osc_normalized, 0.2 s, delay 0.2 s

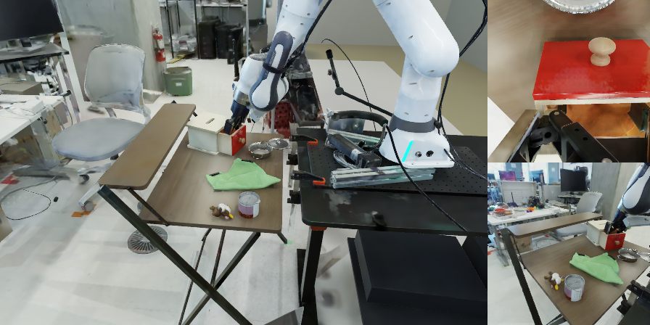R 611 -153 72, 32 -11 -94, 33 95 0, 66. Camera 382 1009 675, 13 -84 -53, -99 -15 0

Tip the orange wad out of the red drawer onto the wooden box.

[0.000, 0.000, 0.002, 0.000, 0.000, 0.000, -0.50]
